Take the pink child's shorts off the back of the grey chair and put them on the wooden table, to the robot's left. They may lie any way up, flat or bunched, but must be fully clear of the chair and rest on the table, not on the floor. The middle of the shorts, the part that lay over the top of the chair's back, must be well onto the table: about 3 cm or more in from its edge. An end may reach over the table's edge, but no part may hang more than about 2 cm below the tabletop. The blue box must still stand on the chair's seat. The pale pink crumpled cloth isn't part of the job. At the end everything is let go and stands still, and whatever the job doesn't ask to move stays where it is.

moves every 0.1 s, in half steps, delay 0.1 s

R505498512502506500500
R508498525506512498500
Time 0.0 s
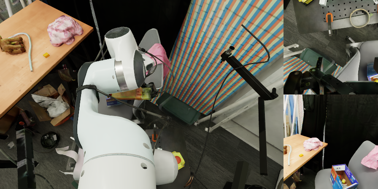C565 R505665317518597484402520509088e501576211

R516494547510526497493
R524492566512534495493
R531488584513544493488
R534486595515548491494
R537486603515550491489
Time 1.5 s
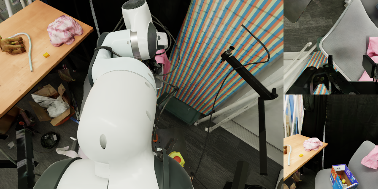C565 R517662352520598496431517571056e497567239

R526498570509532493500
R528500576511536493496
R529500584513540493495
R534502593515548491500
R534504597515550491500
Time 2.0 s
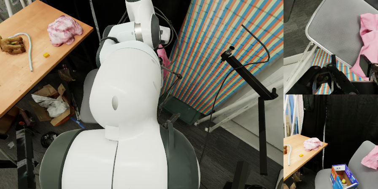C565 R522662365523597500450512586046e499566249

R526506576511536493500
R524508570512534495500
R523506564512532495500
R523502560512530495500
R518500551510524495500
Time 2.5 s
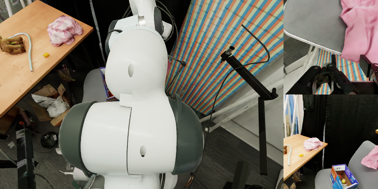C565 R525663376526597501470507595046e502566260

R516502543508520495500
R513502539506518496500
R513500535506516496500
R513500533506516496500
R512500529506514496500
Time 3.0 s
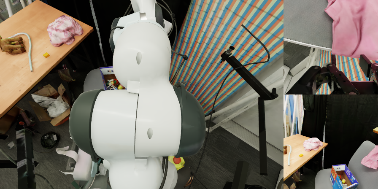C565 R528665383528596502483503598046e504567266

R512500527506514496500
R512500527506514498500
R510500523504510498500
R510498519502506498500
R507498513
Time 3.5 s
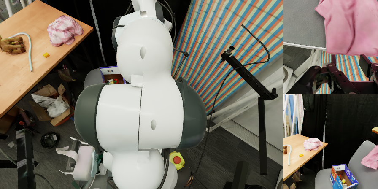C565 R529665386529596503490500599046e505568269

R507496511
R507496509
R507494507
R504496506
R502498502
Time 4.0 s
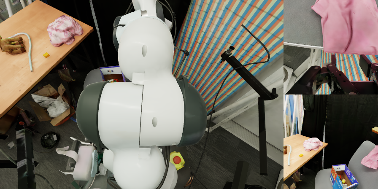C565 R529665387530595503491500600046e505568270

hold
hold
hold
hold
hold
hold
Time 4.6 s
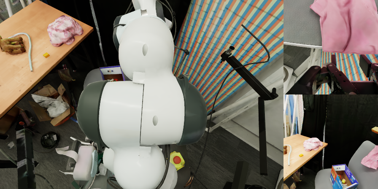C565 R530665388530595503491500600046e506568270

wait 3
R502508496
R501516492
R503532488
R505548484
R505554486
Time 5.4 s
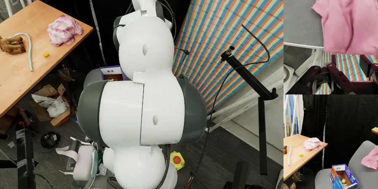C565 R530666387530595502491501600046e506569270

R503554494
R502546498
R500538500
R500528502506498501500
R500522502506498501500
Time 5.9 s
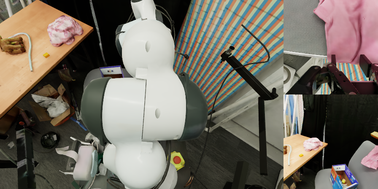C565 R530674385531595500492503600046e506569272

R502514502506498499460
R502512500506498499460
R502512500504500500460
R502514496504500502467
R502514496502500502477
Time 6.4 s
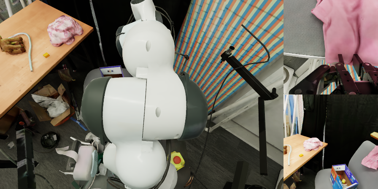C565 R530675386531595502491501600019e507569273

R502514496502498502487
R500512496502498502487
R500512496502498502487
R500512496
R500512496
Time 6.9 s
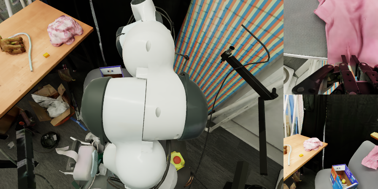C565 R530675386531595502491501600013e507569272

R500512496
R500510496
R500498496
R500486496
R500470496
R500452496
R500454496
R499460494
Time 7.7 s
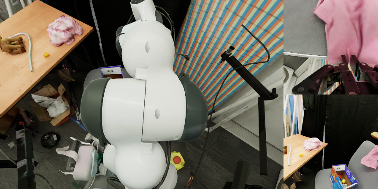C565 R530673386531595503491500600013e506569272

R498470494
R497478492
R496480494
R496480494
R496482494
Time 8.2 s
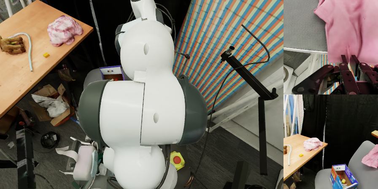C565 R531671386531595503491500600013e506568270

R496486496
R496494498
hold
hold
hold
